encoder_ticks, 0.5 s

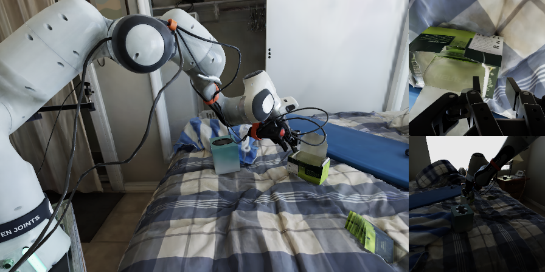R joints -12 56 6 -78 -28 160 10, 834 -104 207, 46 -14 -88, -5 98 -19, 35. Camera 125 -553 576, 53 77 -35, 81 -59 -8
1908,2680,2121,1159,1731,3870,2158,35

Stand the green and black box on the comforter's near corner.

1922,2680,2109,1155,1733,3891,2169,35
